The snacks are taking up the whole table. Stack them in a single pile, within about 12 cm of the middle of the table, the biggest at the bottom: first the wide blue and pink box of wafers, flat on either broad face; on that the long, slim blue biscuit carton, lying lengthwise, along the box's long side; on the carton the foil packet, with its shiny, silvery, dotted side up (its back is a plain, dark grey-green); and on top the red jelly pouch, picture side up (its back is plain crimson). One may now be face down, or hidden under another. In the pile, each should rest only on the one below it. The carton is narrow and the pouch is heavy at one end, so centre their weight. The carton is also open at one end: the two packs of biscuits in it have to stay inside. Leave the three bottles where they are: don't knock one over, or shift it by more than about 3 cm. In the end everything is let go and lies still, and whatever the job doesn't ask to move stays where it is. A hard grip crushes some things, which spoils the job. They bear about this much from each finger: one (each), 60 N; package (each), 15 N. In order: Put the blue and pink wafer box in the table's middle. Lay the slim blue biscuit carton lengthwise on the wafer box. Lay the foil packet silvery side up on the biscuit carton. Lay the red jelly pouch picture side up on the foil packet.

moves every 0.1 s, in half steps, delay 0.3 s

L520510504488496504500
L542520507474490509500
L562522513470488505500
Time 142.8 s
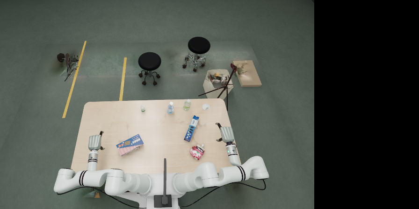C559 R610787361447577536497456590103e626716284 L399800349525591534489468594104e385721278

L564526513468486505500
L570530513468486503500
L576530512470484503500
L550516509484490500500
L552518507486490498500
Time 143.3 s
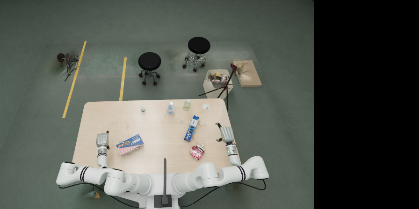C559 R610787361447577536497456590103e626716284 L411807351512599510481493598104e388723288

L550528505478484506500
L562522509482490500500
L558522509486488504500
L556528507484484508500
L570530505484486504500
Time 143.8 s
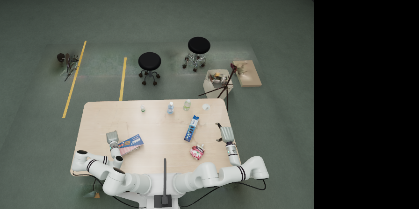C559 R610787361447577536497456590103e626716284 L425813352509599493470510595104e398735305

L554528505486488506500
L542526503490492504500
L534522501494494502500
L526518499494494504500
L522516500494494504500
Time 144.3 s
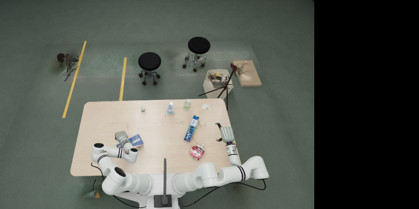C559 R610787361447577536497456590103e626716284 L437820354504598481459519589104e414747317

L514510500
L506508500
L502510500
L506514500
L508514500
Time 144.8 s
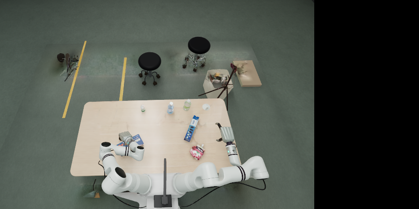C559 R610787361447577536497456590103e626716284 L441824354502598478455520587104e421751319

L506514500498500500500e512500508
L504510502e510498508
L502504502
hold
hold
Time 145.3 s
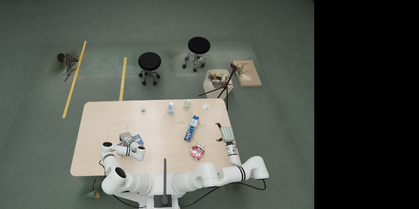C559 R610787361447577536497456590103e626716284 L442827354502597477455521587104e423752319

hold
L502506500
L500512500
L502514500
L500514500
L500514500
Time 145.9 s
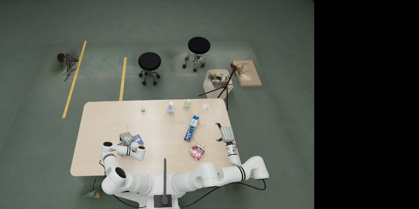C559 R610787361447577536497456590103e626716284 L442828354502597477455521587104e423752320

L500514500
L500510500
L500510500
L500514500
L500516500
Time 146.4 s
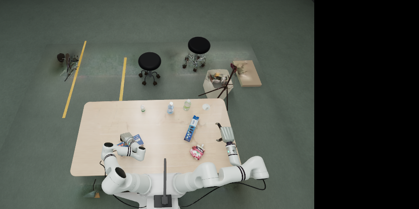C559 R610787361447577536497456590103e626716284 L442831354502597477455521587104e424753319

L500510500
L502504496
L506504490
L506504488
L506506488502498502500
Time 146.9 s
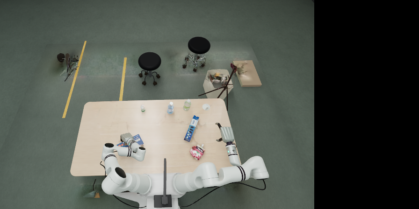C559 R610787361447577536497456590103e626716284 L442833354502597477455521587104e425754318

L506506488
L506506488502500502500
L502508494510500504500
L502512496514498508500
L502514494514498510500e534520495
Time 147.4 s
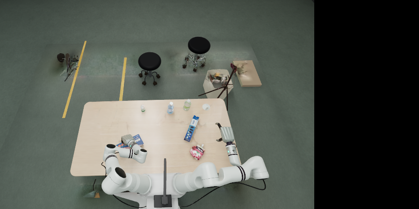C559 R610787361447577536497456590103e626716284 L444835351501598478454520587104e428757317

L502510496510500506500e526508501
L502510498508502506500
L500512498510500508500
L502514498512500508500
L502508498508500504500
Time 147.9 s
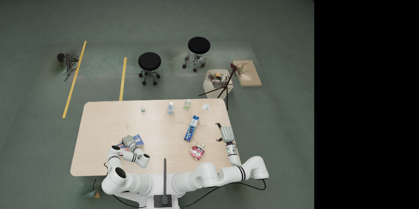C559 R610787361447577536497456590103e626716284 L444838351496599490452507588104e433761316

L502508498
L500512500
L500512500
L500510500e510498506
L500512500e512496508
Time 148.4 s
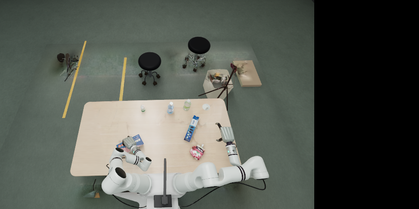C559 R610787361447577536497456590103e626716284 L444840351492600495452500588104e437763314

L500512500
L502512500
L500500500
L500500500500500500500
hold
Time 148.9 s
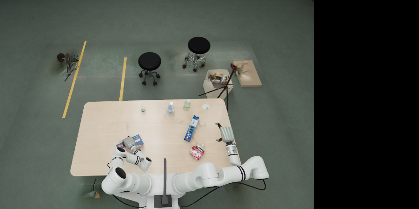C559 R610787361447577536497456590103e626716284 L444842352491600496452499588104e439763315

hold
hold
L502500498500500500470
L502498498500500500470
L502498498500500498487
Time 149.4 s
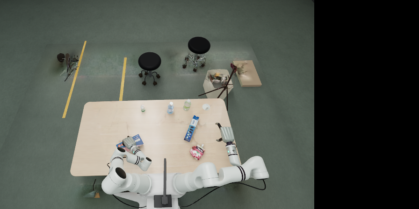C559 R610787361447577536497456590103e626716284 L444842352491600496452499588104e439763315

L500498500500500500490
L498484500500500500490
L498468500500500500490
L496442504e489470528
L494422506e487462534
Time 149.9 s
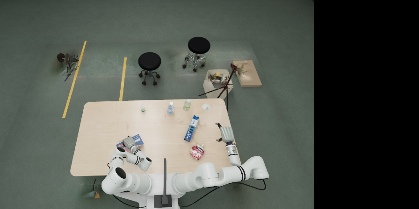C559 R610787361447577536497456590103e626716284 L444841351492600495452500588089e439762316

L494446510
L492480508
L494496502
L496496502
L496496502
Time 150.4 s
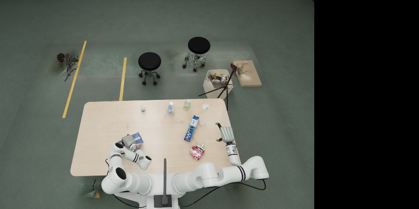C559 R610787361447577536497456590103e626716284 L444830351492600496452500588089e437758320

L496496502
L496496502
L498496502
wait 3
L522500508498514500490
L542498515496528500490
L556500519496536498490
L556500521496538498490
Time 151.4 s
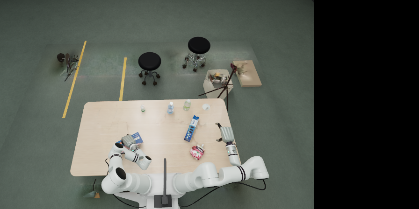C559 R610787361447577536497456590103e626716284 L445830352491599496455500589089e437757321

L554502519494538498490
L552502519496538500490
L552504519498538500490
L552506517496538500490
L548508515496538502490
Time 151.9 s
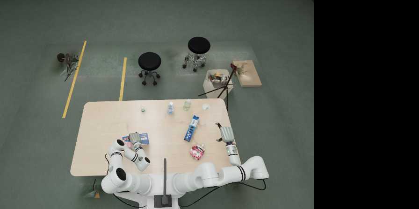C559 R610787361447577536497456590103e626716284 L459830357490599495487504599089e438752325

L548508517498538502490
L548510515500538500490
L546510515500540500490
L542512515500540502490
L542514517500538502490
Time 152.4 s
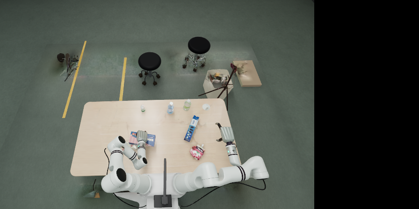C559 R610787361447577536497456590103e626716284 L472832361488599497521506598089e439746329

L540516515500538502490
L540516513500538502490
L538516513500538502490
L540516513502538500490
L538516515502538502490
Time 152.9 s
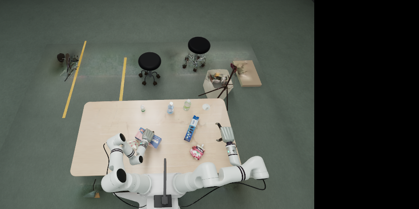C559 R610787361447577536497456590103e626716284 L483835365486599501553506585089e440741331

L536518513502538502490
L532520513502536502490
L528526511502534502490
L520536506500522502490
L512548500500514502490
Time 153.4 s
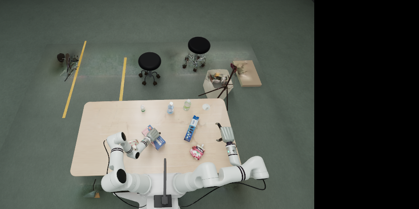C559 R610787361447577536497456590103e626716284 L493839368488599508578505563089e442740332

L504546494498506500490
L502538494
L502522496500500502519
L500510494500500502519
L500504496498500500509
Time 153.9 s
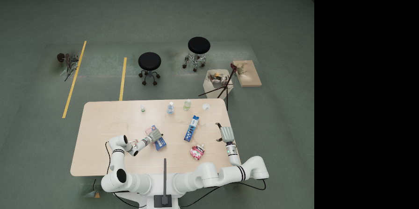C559 R610787361447577536497456590103e626716284 L496848370488599510584505553089e443745330

L500504496
L498504496
L498504496
L498492496
L498480496
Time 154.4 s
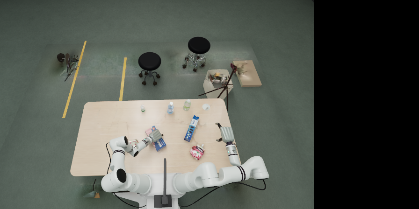C559 R610787361447577536497456590103e626716284 L496849370488599510585505553098e444745330

L500452502
L502428508
L502450510
L500482508e488490502
Le490502498
hold
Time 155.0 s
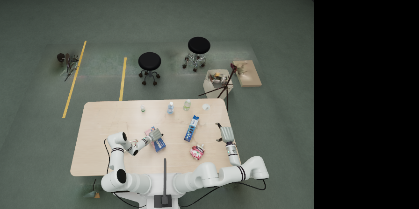C559 R610787361447577536497456590103e626716284 L496839369488599509585505553098e442738333

hold
hold
R490512508496494494500 L478480500500496498500
R480524516490488488500 L456458503498494496500
R480524518490486486500 L450456509498494496500
R480522516490486486482 L448456509500494496500
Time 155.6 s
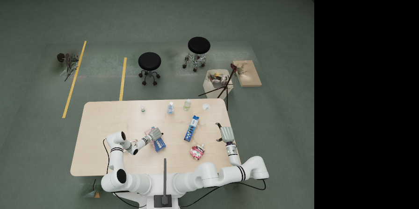C559 R610788362448578534495457590103e626716286 L495838368488599508584505553098e439735333

R480526516490486486482 L446454503498494496500
R478526518490484486494 L442450505498494496500
R486518512494490490500 L460466507
R486516512494490488500 L460468507500496498500
R482524514492488486500 L454458501498496496500
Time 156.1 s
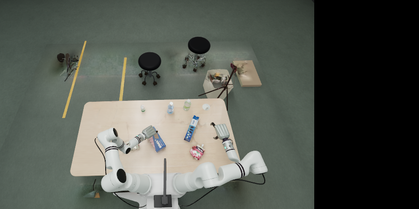C559 R605794366454586521480466592087e625714291 L483827369492600506582504557098e430726334

R478526518492486484500 L440450507498494498500
R486518512494490490500 L458466507
R484518512494490490500 L458468505500496498500
R482524516494486484500 L452460499498494496500
R476526520494484484500 L438452507498494498500
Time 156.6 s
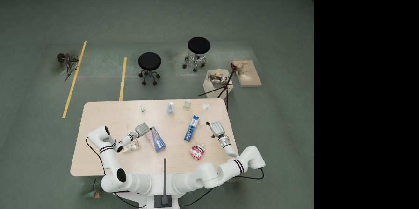C559 R600800370463592511467476591087e623713298 L471816371494600504580502560098e421714331

R484518512496490490500 L460466507
R482520512496490488500 L458468505500496500500
R480528516494486482500 L452460499498494496500
R474528519494486484500 L442456505500494498500
R472534523494482480500 L446456505500496498500
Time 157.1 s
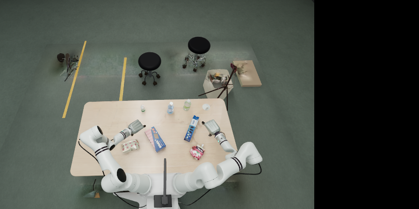C559 R596805374474597503455485588087e620713304 L461807370498600501577501563098e415704327

R469540527493478474500 L448456505500496498500
R465542529493476472500 L466472505
R463544529493478474500 L488490504
R465544529497478472500
R463542527497478472500
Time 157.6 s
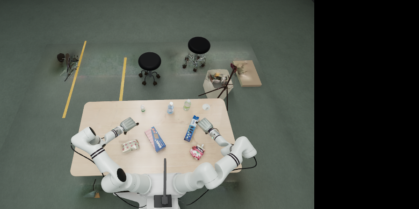C559 R589814380495600495438501579087e615715312 L448797371500600500574500567098e411695322

R465542525497478474500
R469538525500480476500
R478528514500488484500
R482524510500492490500
R488524512500492490500
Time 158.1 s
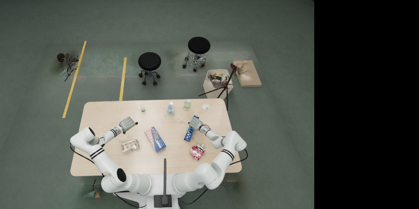C559 R580825388521598496426519565087e608720321 L448797371500600500575500567098e411695321

R488524508500492492500
R490518506502494492500
R494512504500496494500
R494510502
R498512504
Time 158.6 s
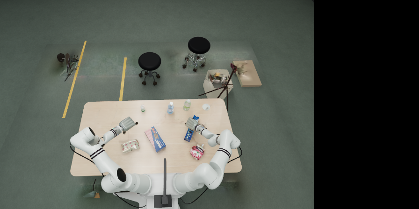C559 R578830390529596498424524560086e604724325 L448797371500600500575500567098e411695321

R498516500
R498514500500498498500
R498514500
R498508500
hold
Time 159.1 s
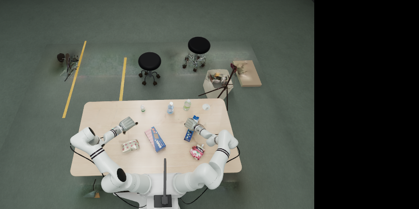C559 R577833391531595498424526559086e602727326 L448797371500600500575500567098e411695321

hold
hold
R500514500
R502526498
R502538496
R502542496
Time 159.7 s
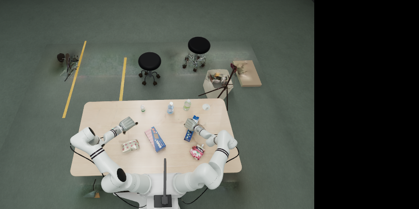C559 R576835391531595498424526559086e601730325 L448797371500600500575500567098e411695321

R498540496
R498536496
R500528498
R500524498
R500514498500498500494
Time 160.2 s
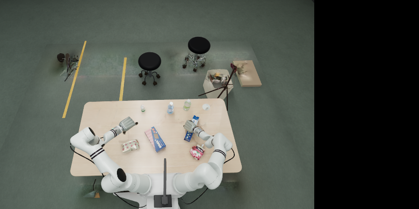C559 R577844391531595498424526559086e598738325 L448797371500600500575500567098e411695321

R500506498500498500494
R502500500500500500488
R502500498500500500488
R500500498500500500488
R502500498500500500488
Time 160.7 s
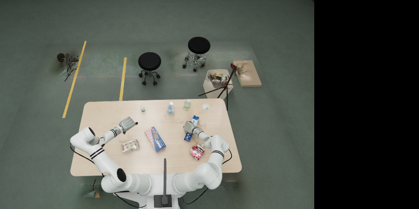C559 R576847391531595498423526558075e595742324 L448797371500600500575500567098e411695321

R502500500500502500488
R502500500500502500488
R500500500500500500488
R500500500500500500489
R500500500500500500494
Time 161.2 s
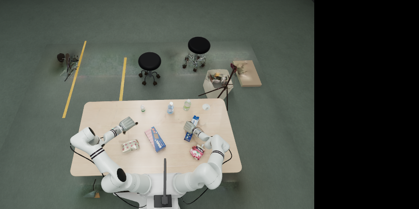C559 R577847390531595498423526559055e596742324 L448797371500600500575500567098e411695321

R500500500500500500494
R500484500500500500494
R500468500500500500504
R500440506
R498422506
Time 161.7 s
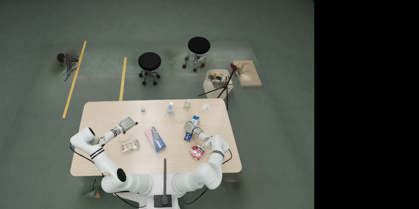C559 R577847390531595498423527558054e597739324 L448797371500600500575500567098e411695321

R498446508
R500482506
hold
hold
hold
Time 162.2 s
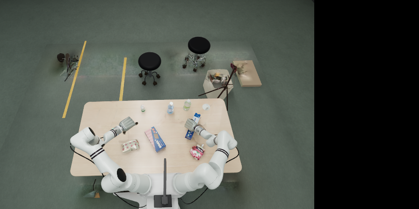C559 R577835390531595498424526559054e601729326 L448797371500600500575500567098e411695321

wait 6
R470496493500490500500
R442494485500480500500
R434492483500476500500
R438492485502478500500
R434492483502476500500
R430492481500476500500
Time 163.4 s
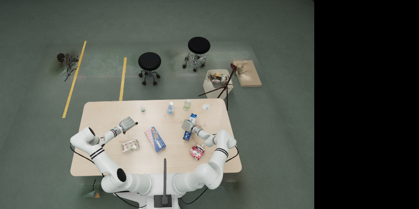C559 R567834388531595501417526550053e600728327 L448797371500600500575500567098e411695321

R454494489500484500500
R458496489500484500500
R446494483500480500500
R428492481500476500500
R454494487500484500500
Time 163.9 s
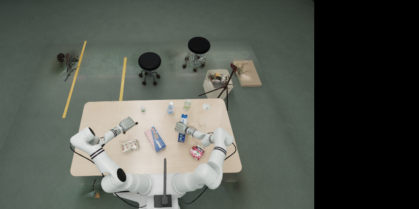C559 R554833384530595507410526535053e595726330 L448797371500600500575500567098e411695321

R456496487500484500500
R444496485500480498500
R428492481500476500500
R456494487500484500500
R456496487500484500500
